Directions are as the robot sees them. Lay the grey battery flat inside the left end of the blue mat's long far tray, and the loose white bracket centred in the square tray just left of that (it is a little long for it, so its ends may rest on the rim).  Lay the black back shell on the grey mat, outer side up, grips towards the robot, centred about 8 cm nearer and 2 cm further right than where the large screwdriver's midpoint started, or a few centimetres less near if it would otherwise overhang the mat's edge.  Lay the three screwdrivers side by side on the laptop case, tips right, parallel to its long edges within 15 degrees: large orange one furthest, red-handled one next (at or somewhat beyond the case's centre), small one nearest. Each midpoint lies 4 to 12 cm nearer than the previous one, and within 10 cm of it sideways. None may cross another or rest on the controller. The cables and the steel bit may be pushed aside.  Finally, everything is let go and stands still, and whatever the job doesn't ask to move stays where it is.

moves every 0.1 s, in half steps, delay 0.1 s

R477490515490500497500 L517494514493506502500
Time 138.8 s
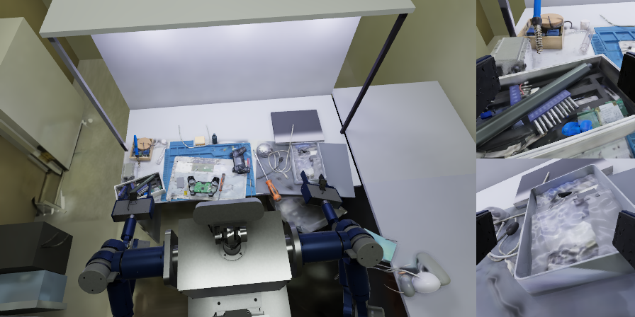C560 R582793397489538592594533497087e599778255 L387793383490535593600503509086e400779240

R452480530480500493500 L532482527485512503500
R444472536478500495500 L537474534485514503500
R444472536478500495500 L534476534485514503500
R442470535477500494500e379518642 L537476536483516504500
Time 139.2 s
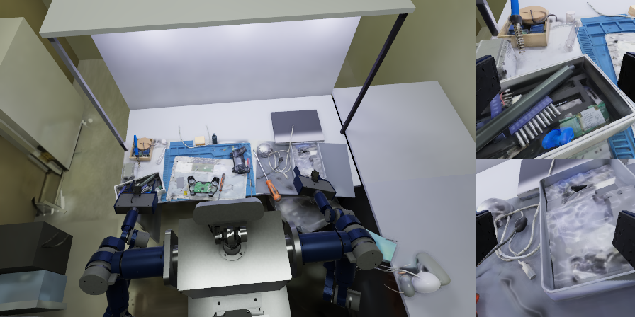C560 R574791401490550586595529494087e586787272 L392792387496544590600505502086e392784250

R446472533478502492500e382496636 L536478532485514506500
R439476527475502495500 L537474534485514503500
R441476524475500492500 L542474535482514503500e458498634
R442474522480500496500 L537474534486514504500e467490621
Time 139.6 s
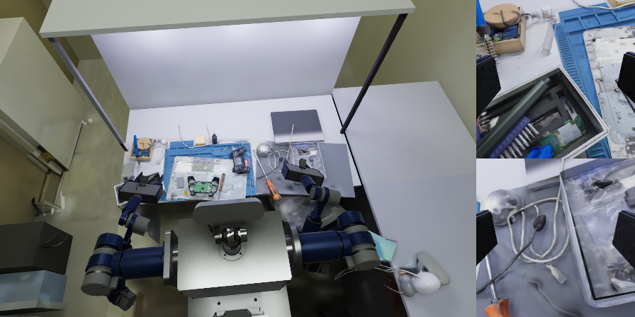C560 R561786409495567574597520488087e561787303 L402788394505558581599508488086e382788278

R443478515478500495500 L540476530486514504500
R433480509472500493500 L545478530481516505500
R447480508480500493500 L539476528487514503500
R445482501480500493500 L540480523486514501500
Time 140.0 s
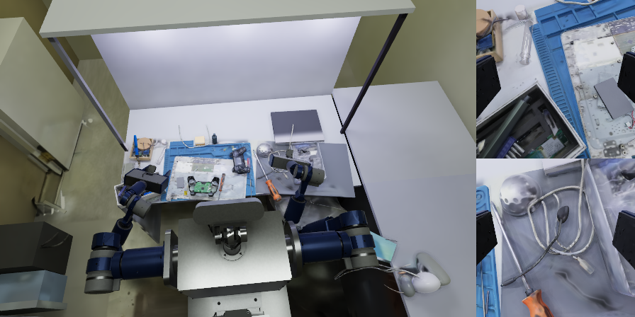C560 R550784412499579562598514485087e548778319 L409786399511568572597510477086e377785301

R434484495474500494500 L548482524481516505500
R445486494478498495500 L540482520485512503500
R445486494480500493500 L543482517486512501500
R434484492475500492500 L551486517482516503500
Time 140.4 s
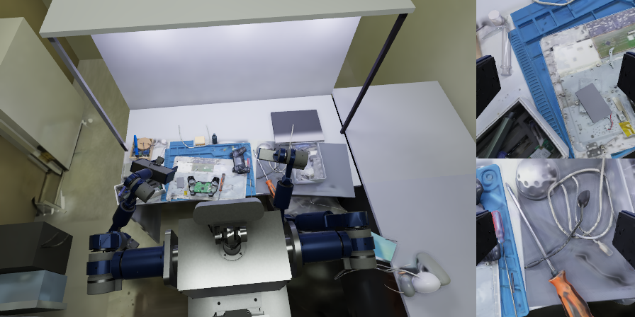C560 R538781411503588548598506483087e539767329 L418783403515577562594509466086e380779320

R445486494478498495500 L543484515485512503500
R474492497490498497500 L545484514485512503500
R493494499 L548486514483514502500
R497498497 L544486513486514501500
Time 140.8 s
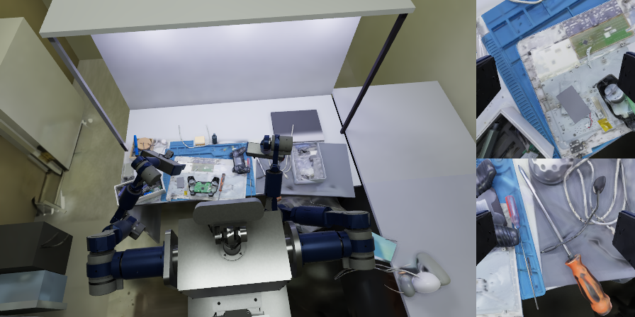C560 R529779411507593535599499483087e533758335 L427781406518585549589506456086e385771334

R497498497 L526490506494508501500
R497498497 L523492506494506501500
L525494508492506501500
L525492508493506499500
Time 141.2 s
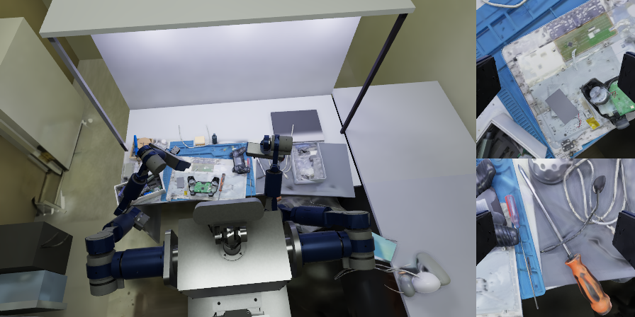C560 R529779410507593535598499483087e533758335 L434780407520590540586504449086e390765341

L519492505494504501500
L516494506496504499500
L515494504496504499500
L512494505
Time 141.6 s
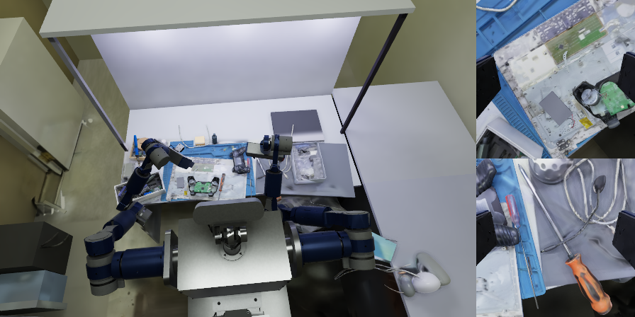C560 R529779410507593535599499483087e532757335 L438780408521592533583502445086e393761345

L512494505498502499500
L513496503497502500500
L512496505497502500500
L507496504
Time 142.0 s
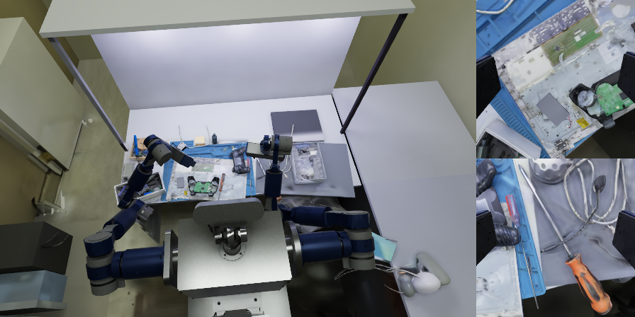C560 R529779410507593535599499483087e532757335 L440779409520593531582501443086e395759347

L503496503
L502496501
L502498501
L503498503
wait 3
L492512494493486502460
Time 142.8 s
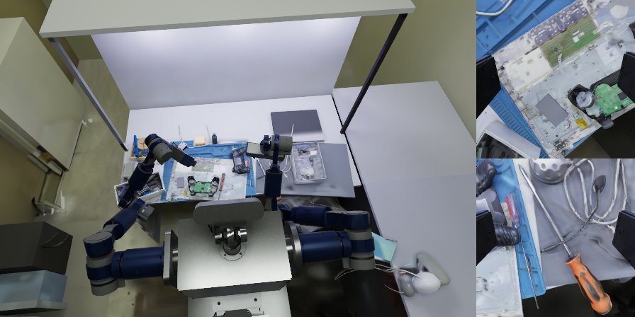C560 R529779410507593535599499483087e532757335 L440779409521593530582500443086e395759348

L484526484486472504460
L482528485483470504480
L482530485483470504493
L483530483483468504500
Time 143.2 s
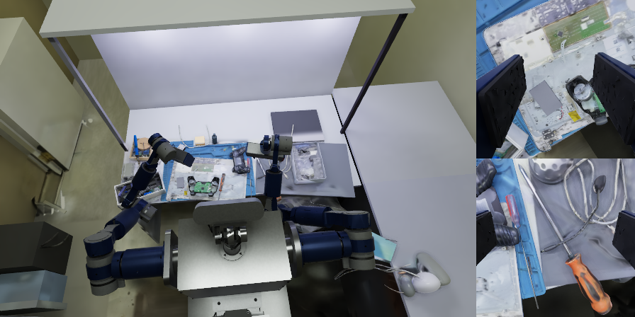C560 R529779410507593535599499483087e532757335 L437784406513596524591498460046e398759347

L483530483485468503500
L483530483483470504500
L483530483483470504500
L483526486485472503500
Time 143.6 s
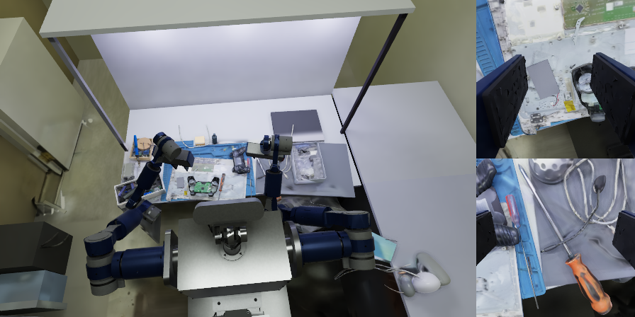C560 R529779410507593535599499483087e532757335 L434789403506599516598497480045e402760347

L486522488487476503500
L489518491490480502500
L495510493494490501500
L495506496496492502500
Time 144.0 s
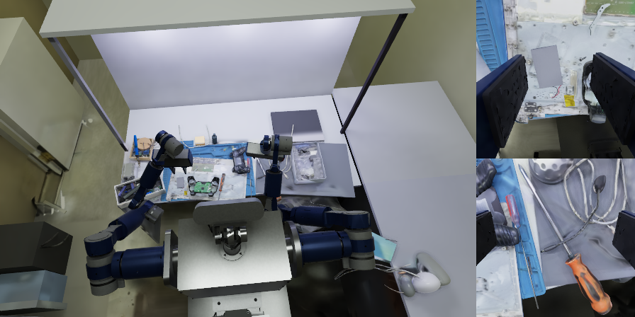C560 R529779410507593535599499483087e532757335 L431794401502600507600498500045e404761346

L494510495495490503500
L494510495494490501500
L495508496494490501500
L494508495494490501500
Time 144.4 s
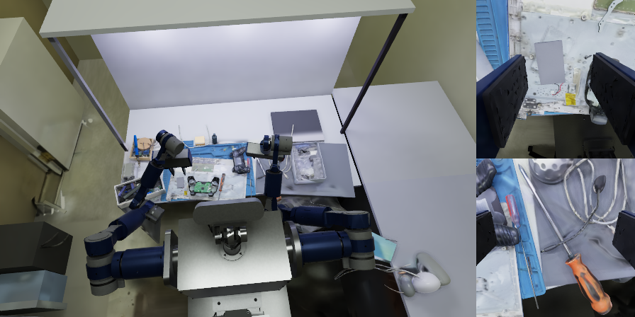C560 R529779410507593535599499483087e532757335 L430796400501600504600499506045e405761346

L495508493496490502500
L495508496496494502500
L498504499
hold
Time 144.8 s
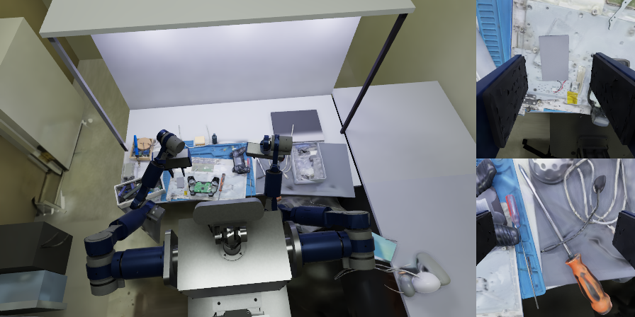C560 R529779410507593535599499483087e532757335 L428798398499600500599501513045e406761346

hold
hold
L499522502
L496538502
L496538499
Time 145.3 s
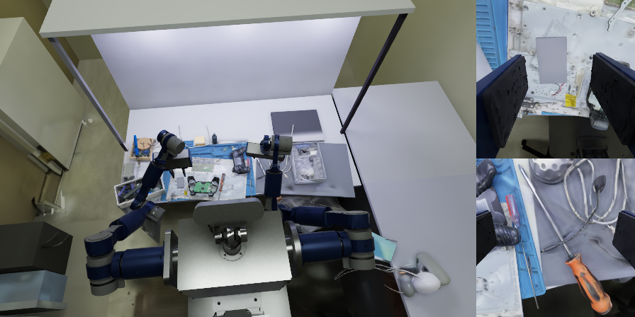C560 R529779410507593535599499483087e532757335 L429800399500600500599500513045e406762346

L497524500
L498522499
L500520500
L500518500
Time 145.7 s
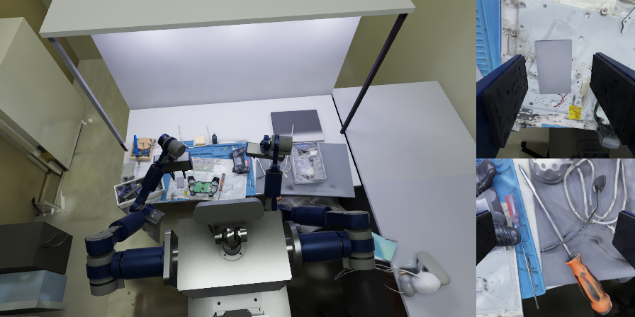C560 R529779410507593535599499483087e532757335 L428806399500600500599500513045e404764343

L500514500
L498512499
L498512499
L500512500
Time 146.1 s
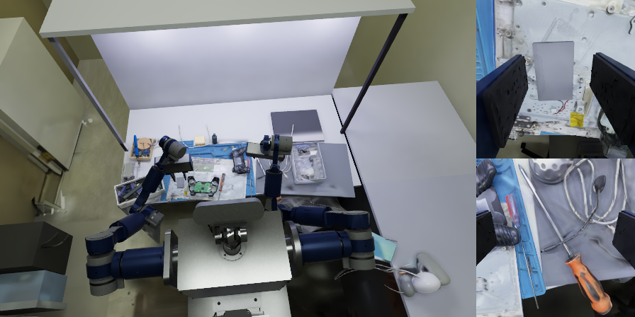C560 R529779410507593535599499483087e532757335 L428809399500600499599500513045e404765343

L500512500
L500508500
hold
hold
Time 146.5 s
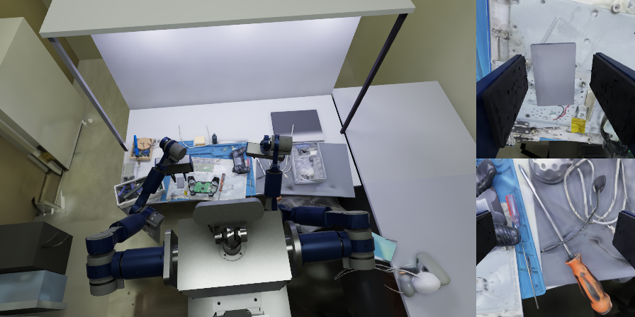C560 R529779410507593535599499483087e532757335 L428811399500600499599500513045e404766342

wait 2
L497506500
L497510500
L498510499
L498506499
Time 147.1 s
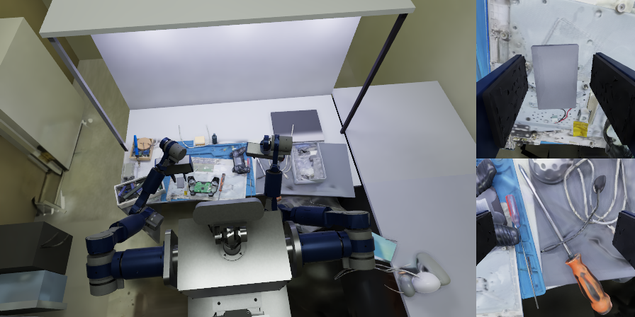C560 R529779410507593535599499483087e532757335 L428812399500600499599500513045e404767341

L498506499
L497510500
L497512500
L500512500
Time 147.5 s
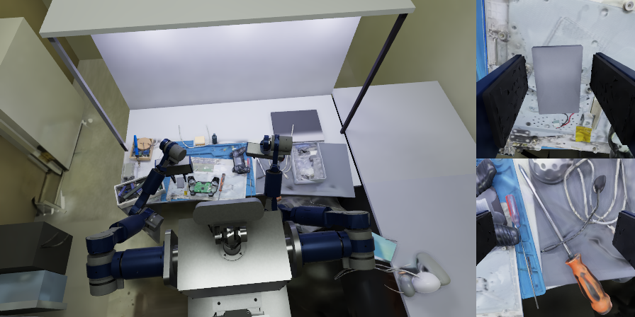C560 R529779410507593535599499483087e532757335 L427814399500600499599500513045e403767341

L500512500
L500510500
L500500500
L500500500
L501502498
L501498498
L500498500
L498498499
L500496497
hold
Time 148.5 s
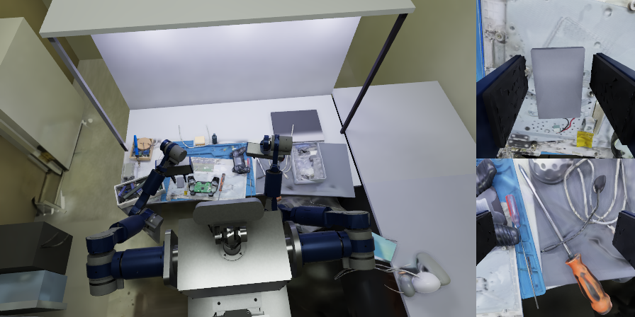C560 R529779410507593535599499483087e532757335 L427815399500600500599500513045e403768340

hold
hold
L500500500500500500475
L502498501500500500475
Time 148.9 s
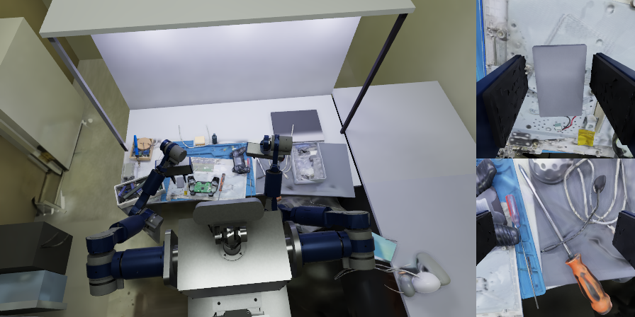C560 R529779410507593535599499483087e532757335 L427815399500600499599501513039e403768340

L500500500500500500487
L500500500500500500487
L500500500500500500487
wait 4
L503472515
L508446530
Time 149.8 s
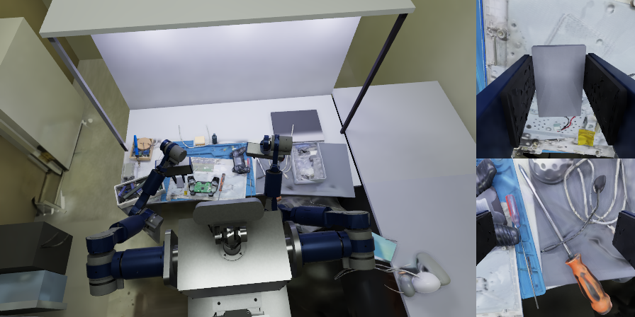C560 R529779410507593535599499483087e532757335 L427814399499600499599501513033e403767341

L511462530503516503490
L512484526506532505490
L515496526506534505490
L518500528506534505490
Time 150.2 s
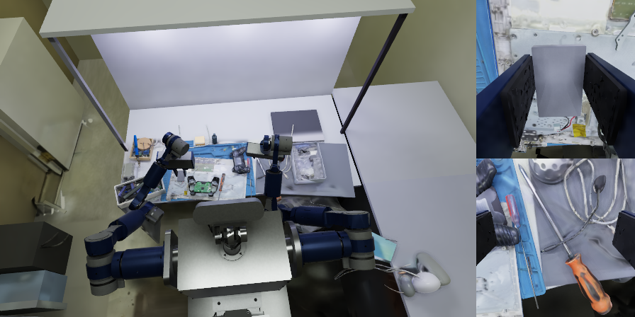C560 R529779410507593535599499483087e532757335 L429808404498600501600502501033e404762346

L520502529505534507490
L520502529503534505490
L520502529503534505490
L521502531505534507490
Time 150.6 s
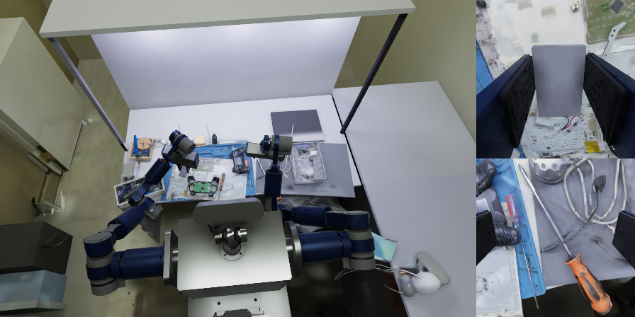C560 R529779410507593535599499483087e532757335 L433808411494600506596508472033e405757349

L523502532506536505490
L521502531505536504490
L521504531505534507490
L521502531505534507490
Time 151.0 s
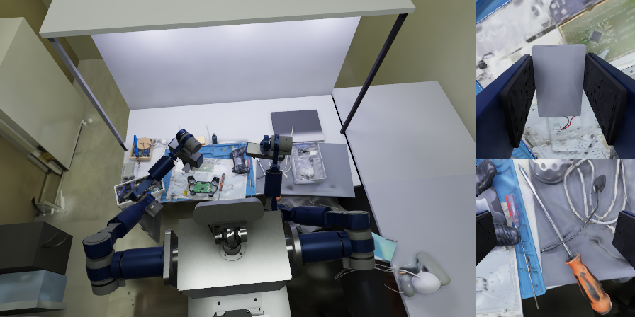C560 R529779410507593535599499483087e532757335 L438809418492599512584513448033e406753352

L521502531505534504490
L520502532506534505490
L521504531505534507490
L521504531505536507490
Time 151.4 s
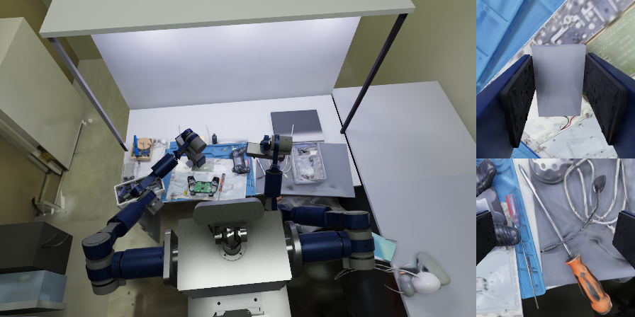C560 R529779410507593535599499483087e532757335 L442810424492598517569518430033e408750354

L521502531505536504490
L521502531505534504490
L521502531505534507490
L523502529505534507490
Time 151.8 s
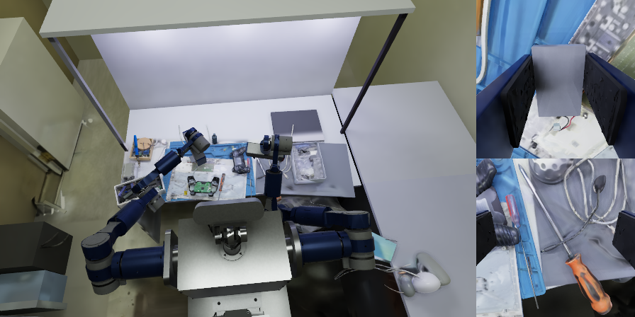C560 R529779410507593535599499483087e532757335 L447811431493597523544523413033e410745356

L514500517503518503490
L510500516503516503490
L513502519503522503490
L513500519503522503490e518496500
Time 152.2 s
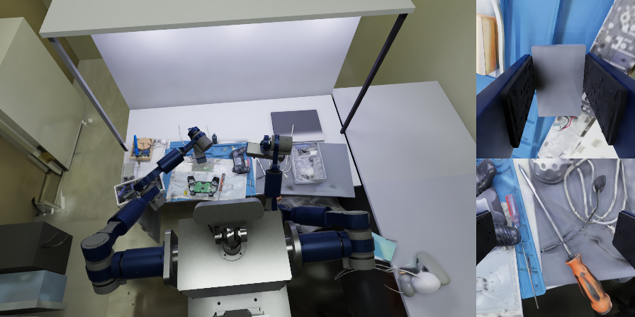C560 R529779410507593535599499483087e532757335 L450811436495596526527527408033e413743357

L507500511502512501490e515502497
L508502506502508501490
L508502509502510501490
L507500511502512501490
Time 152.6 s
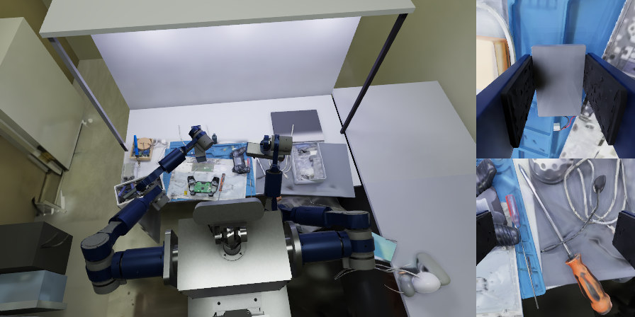C560 R529779410507593535599499483087e532757335 L452812438496596528517528406033e415742357

L507500511500512503490
L508502509500510503490
L508500509502510501490
L503500505502506501490
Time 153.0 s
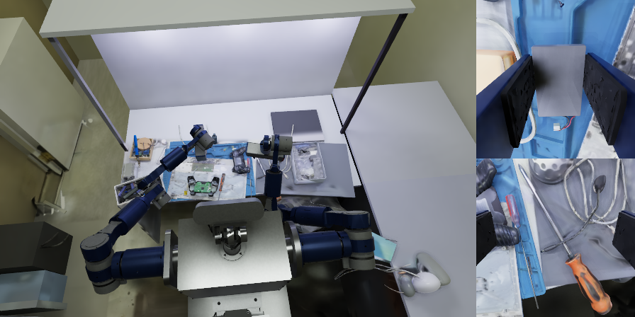C560 R529779410507593535599499483087e532757335 L453812440497596529508529405033e417740358

hold
hold
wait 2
L503504500
L503510503
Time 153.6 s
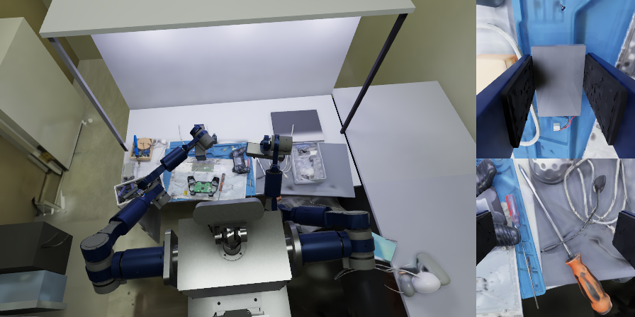C560 R529779410507593535599499483087e532757335 L454812441497596529506529405033e417740358

L503512503
L502506501
L502506501
L500510500
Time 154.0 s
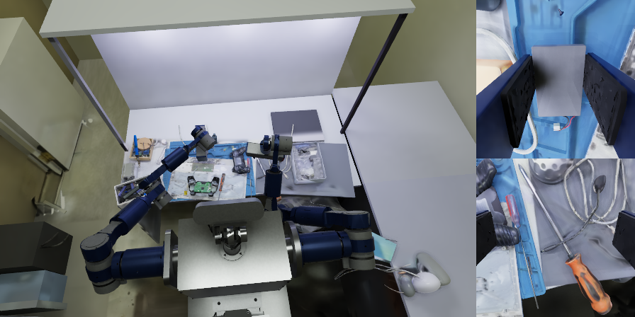C560 R529779410507593535599499483087e532757335 L454814441497596529507529405033e418740358

L500500500
L500500500
hold
hold
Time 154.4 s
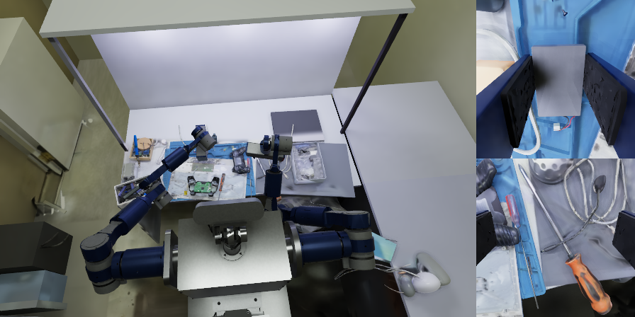C560 R529779410507593535599499483087e532757335 L454814441497595530506530405033e419739357

L500502500500500500514
L500502500500500500505
hold
hold
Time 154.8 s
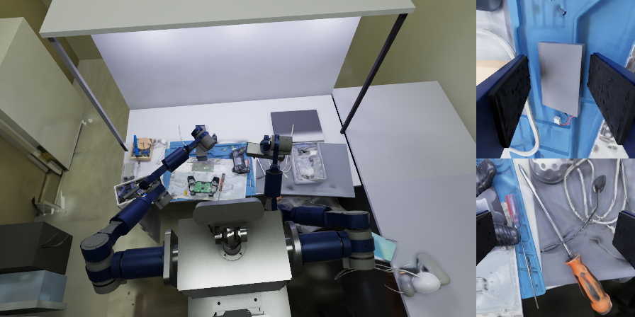C560 R529779410507593535599499483087e532757335 L454814441497595530506530405041e419740357

hold
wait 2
L500494500
L500490500
L499494504500500500490
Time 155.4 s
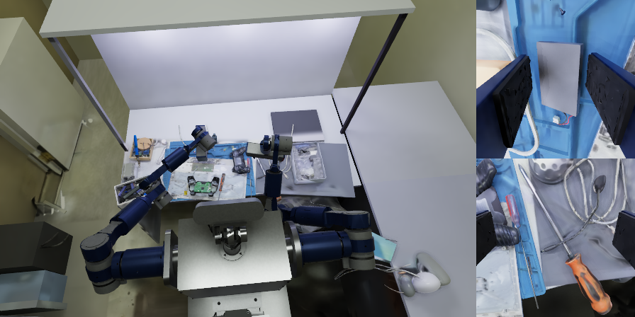C560 R529779410507593535599499483087e532757335 L454814441497596529506530405038e419739358

L499500507500500500490
L499498510500500500487
L501498511500500500490
L502498507
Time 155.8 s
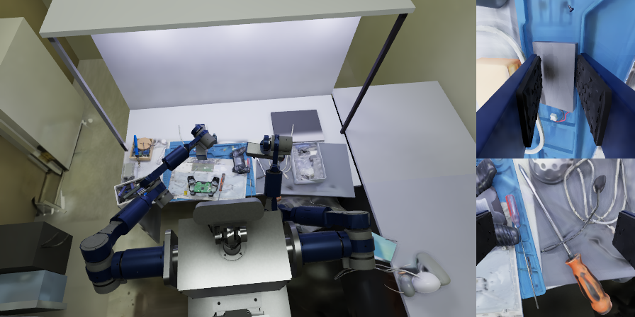C560 R529779410507593535599499483087e532757335 L454814443497596529506530405023e420737358

hold
hold
hold
L499466486
L499432470
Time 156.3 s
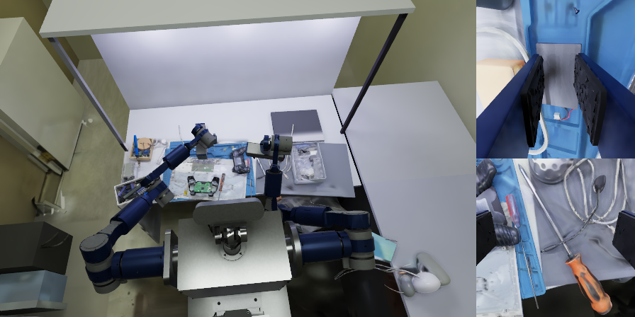C560 R529779410507593535599499483087e532757335 L454812443497595530506530405021e420737358

L491448467497490497500
L487476466493478496500
L487488469493470496500
L491492474492468494500
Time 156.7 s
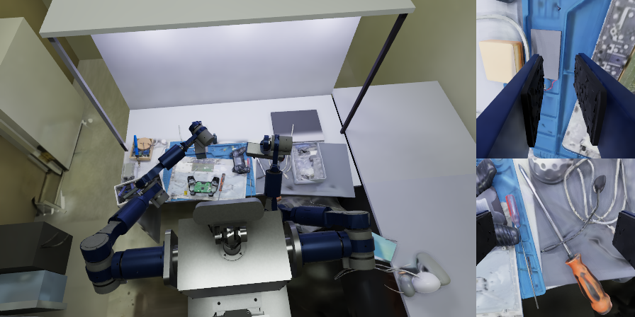C560 R529779410507593535599499483087e532757335 L453803436496596526518527405021e415739358

L489494470491468495500
L487494469491468495500
L488496467491468492500
L487498466489466494500
